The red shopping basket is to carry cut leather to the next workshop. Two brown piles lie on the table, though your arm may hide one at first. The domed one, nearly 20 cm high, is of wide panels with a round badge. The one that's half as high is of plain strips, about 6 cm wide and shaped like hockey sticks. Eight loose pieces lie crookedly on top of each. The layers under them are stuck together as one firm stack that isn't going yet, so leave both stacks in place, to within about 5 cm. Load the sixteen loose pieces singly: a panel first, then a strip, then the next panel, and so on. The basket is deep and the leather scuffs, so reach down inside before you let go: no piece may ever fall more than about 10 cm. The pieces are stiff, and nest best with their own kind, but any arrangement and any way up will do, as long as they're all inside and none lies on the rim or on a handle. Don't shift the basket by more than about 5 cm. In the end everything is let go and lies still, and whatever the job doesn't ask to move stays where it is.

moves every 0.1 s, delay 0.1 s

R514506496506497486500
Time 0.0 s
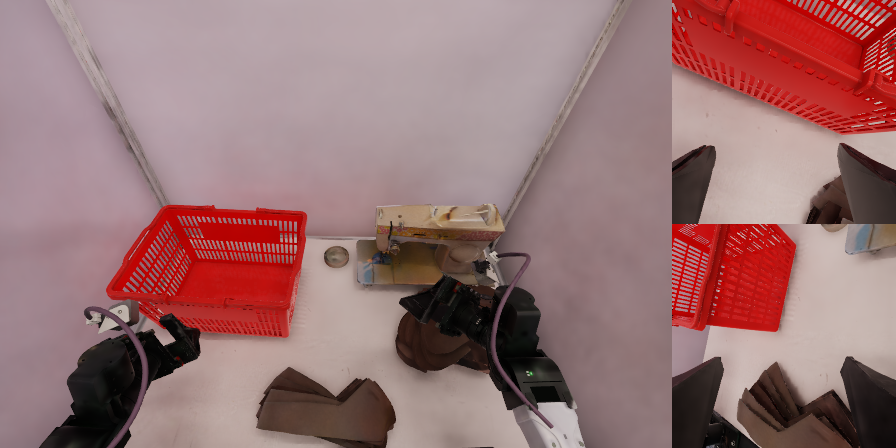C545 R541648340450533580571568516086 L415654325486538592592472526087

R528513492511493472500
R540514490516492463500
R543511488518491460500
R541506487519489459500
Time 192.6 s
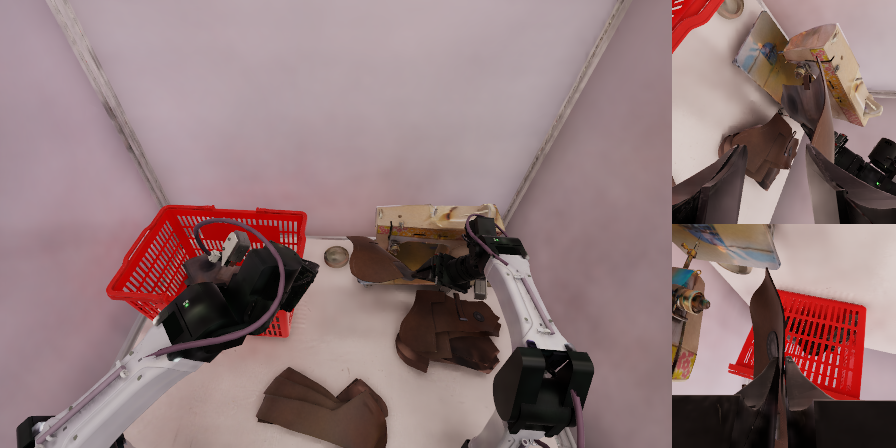C545 R548667371456584532479525405002 L486622342510545589553422533040

R422462520503487531498 L562456475529496490500
R428453517510487528498 L548473493521496493500
R436449515514487524498 L538491510514495497500
R455462509510490518498 L521505525507494501500
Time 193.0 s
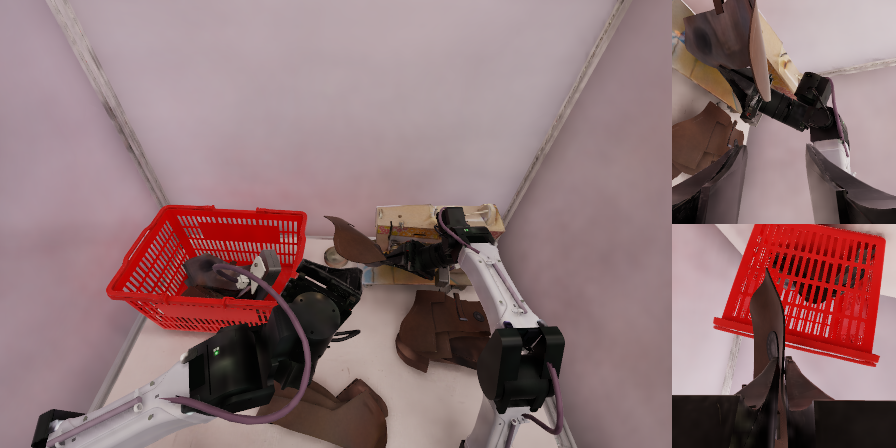C545 R525657378431567529486527405002 L506609331518519597544411510040

R469474506506492513498 L510511531504493503500
R482487503502495509498 L504510526503494503500
R490495501499497506498 L503508518502496502500
R493498499498497505498 L506508510502498502500
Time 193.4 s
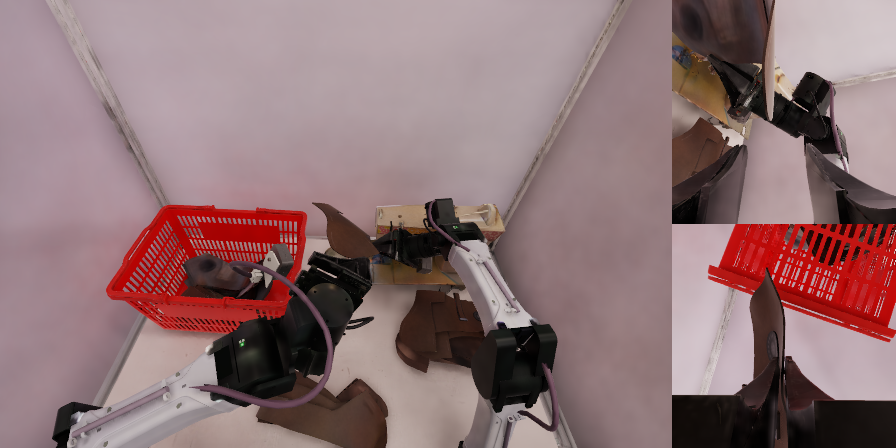C545 R519651380425559531488534407002 L507609337513516598543410509040

R494500497497497504498 L507510508501498503500
R494500497496497504498 L507511508501498503500
R494501497496498503498 L506510508501498503500
R495501497497498503498 L506510507500498503500
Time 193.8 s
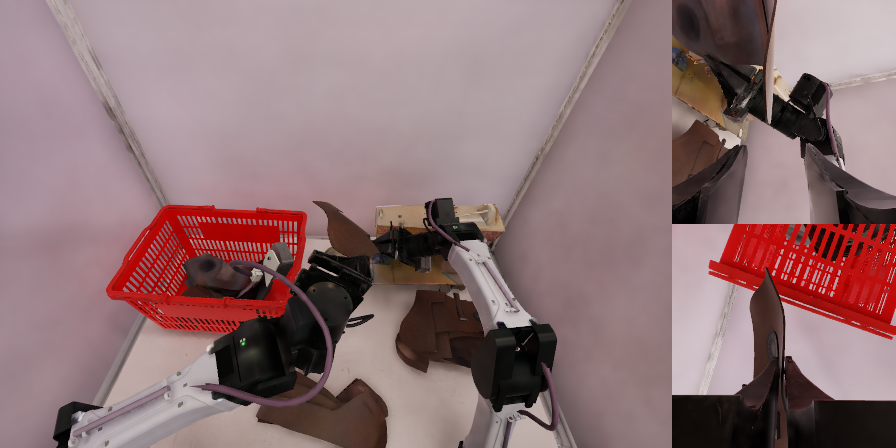C545 R518650381424558530488534407002 L507609337513515598543410508040

R497501497497499502498 L504509506500499503500
R498500497 L501505504
R499501498 L499500502
R500502499 L498497500
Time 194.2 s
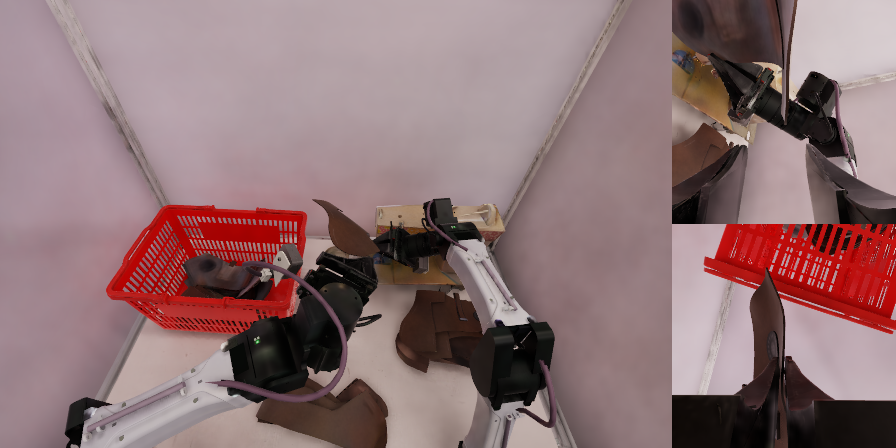C545 R517650380422556528489532406002 L509612339512516598546412509040

R500502499 L498496499
R501502499 L498497499
R501502499 L498497499
R501502499 L498497499
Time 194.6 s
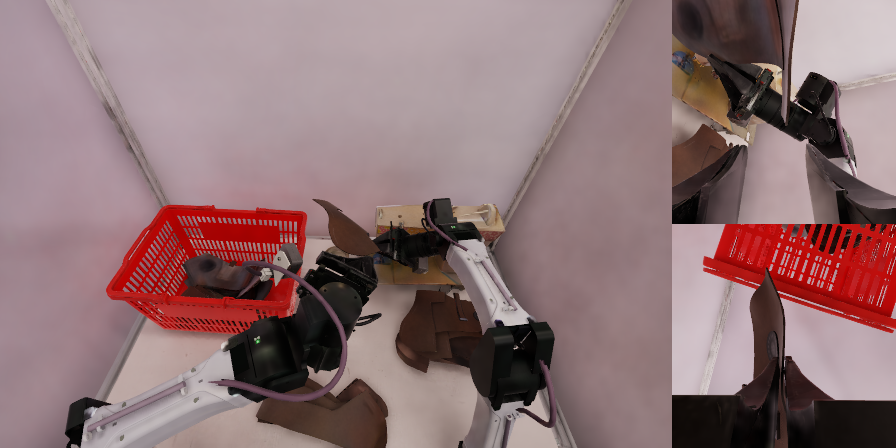C545 R517650380422556528489532406002 L509612339512516598546412509040

L498497499
L498497499
L498497499
L498497499
L499497499
L498497499
L498497499
L498497499
L499497499
L499497499
L502499512500499500500
L505500526500498501500
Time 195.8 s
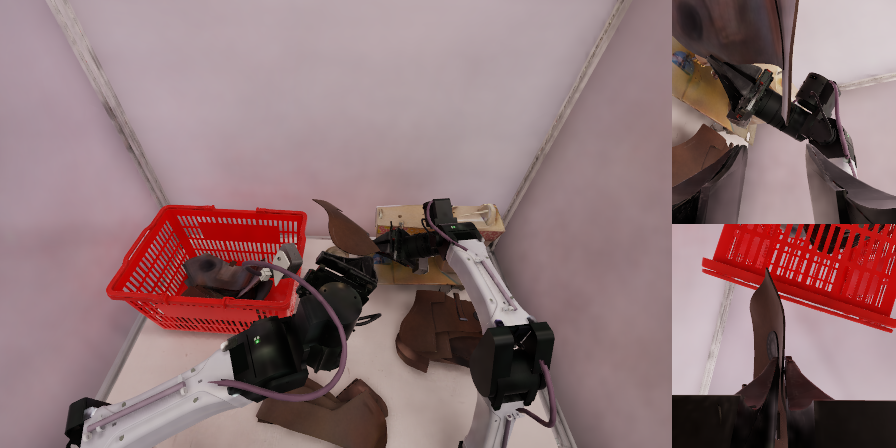C545 R517650380422556528489531406002 L509612339512516598546412509040

L508502534500498502500
L516512536498499505500
L522521527497501507500
L522521520497503507500
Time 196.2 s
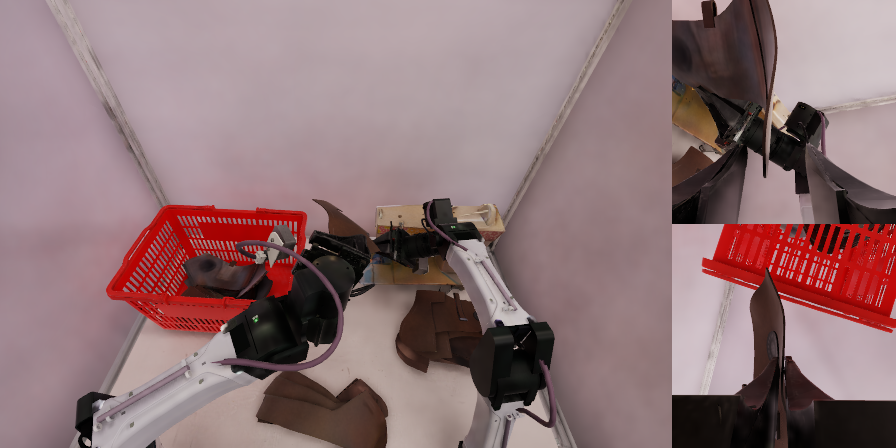C545 R517650380422556528489531406002 L506608348506514599543410510040

L517518511498503506500
L513513506498503504500
L511511504499502503500
L512512504499502503500
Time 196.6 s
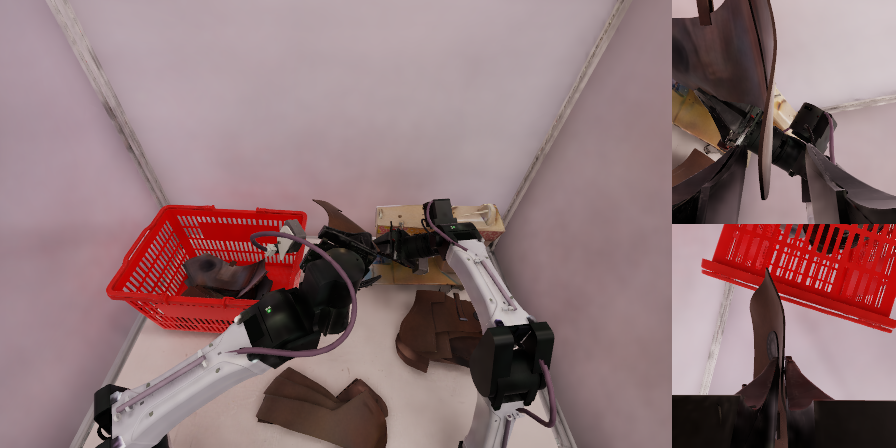C545 R517651380422556528489531406002 L509609351507515599545411510040

L512514504498502504500
L512514504498502504489
L511513504498502503489
L508510503499501503492
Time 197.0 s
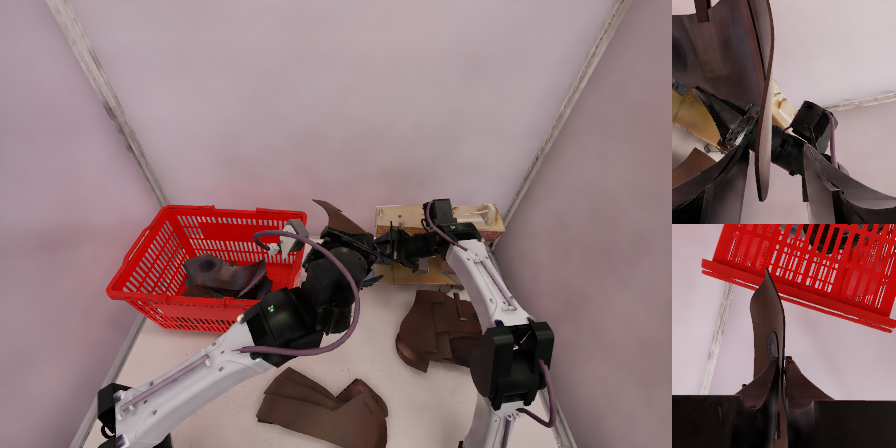C545 R517651380422556528489531406002 L511612352507516598547412511030

L503504501
hold
L499498499
L499498499500500499470
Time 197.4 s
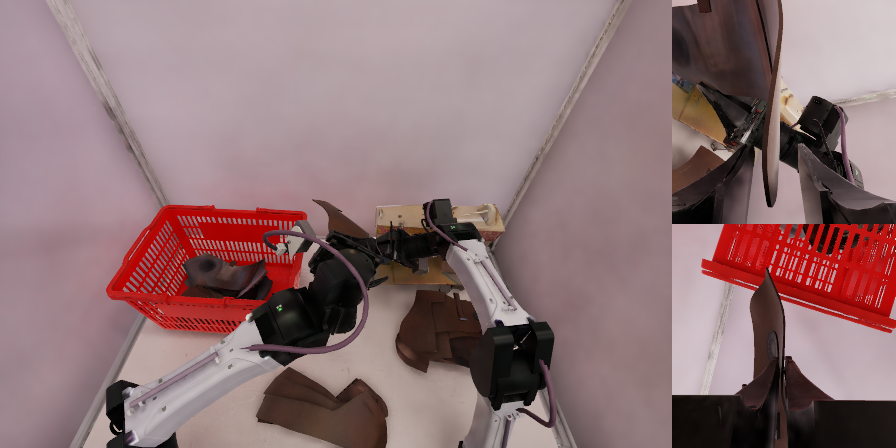C545 R517651380422556528489531406002 L512613352508517598549413511030

L499498499500500499470
L499498499500500499481
hold
hold
